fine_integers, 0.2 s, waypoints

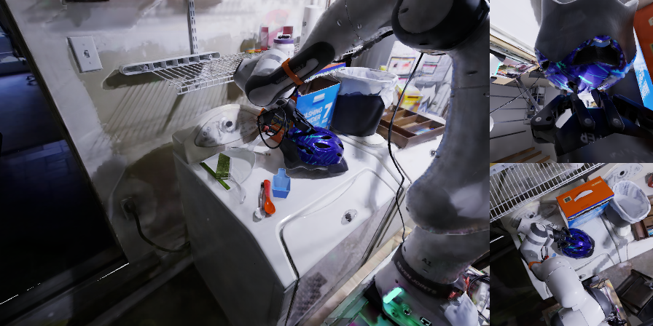R 488 -138 155, -46 -64 -61, 81 -59 1, 34. Camera -3 529 558, 65 -49 -58, -59 -81 1
48821,-13767,15535,22368,11245,-10893,3434

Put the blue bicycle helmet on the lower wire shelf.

48434,-13702,15363,22422,11337,-10918,3427
